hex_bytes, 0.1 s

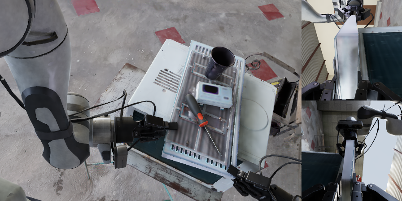R 317 669 200, -85 -5 52, 3 -100 -4, 21. L 155 662 315, 100 1 8, -1 100 0, 36. Camera 1007, 12 85 52, 99 -14 0

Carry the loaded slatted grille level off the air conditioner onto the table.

8008008007FD7FD7FAFFE7FA7EA80F80B802801FFF
